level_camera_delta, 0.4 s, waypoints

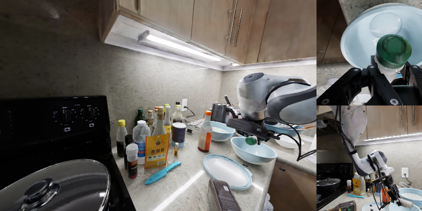R 495 264 459, 44 87 22, -46 2 89, 38. Camera 393, 1 21 98, 100 -3 0

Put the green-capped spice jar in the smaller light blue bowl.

R507556515504499498463
